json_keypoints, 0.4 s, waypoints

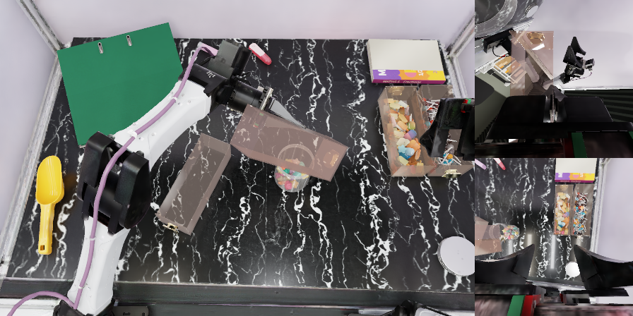R 334 -366 245, 71 9 -70, 6 -100 -7, 87. L 358 -92 234, -34 -91 -22, 73 -40 55, 2. Camera 7 1 850, 41 3 -91, 3 -100 -2
{"right": {"points": [249.3, -376.9, 329.1, 330.9, -312.4, 248.8, 337.5, -418.8, 241.2]}, "left": {"points": [398.9, 18.1, 260.6, 366.0, -96.1, 240.4, 349.9, -87.2, 228.3]}}

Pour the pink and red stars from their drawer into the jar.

{"right": {"points": [249.2, -377.1, 328.9, 330.8, -312.5, 248.8, 337.6, -418.8, 241.2]}, "left": {"points": [398.3, 19.6, 264.2, 364.3, -94.1, 243.4, 349.7, -85.9, 232.5]}}
